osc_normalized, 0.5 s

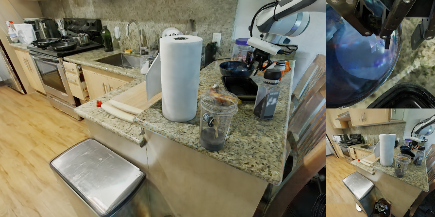R 688 -321 54, 23 2 -97, -97 -8 -24, 36. Camera 259 585 378, 69 -50 -52, -60 -80 -2

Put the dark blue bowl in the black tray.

[-0.003, -0.003, -0.002, 0.000, 0.000, 0.000, 0.20]
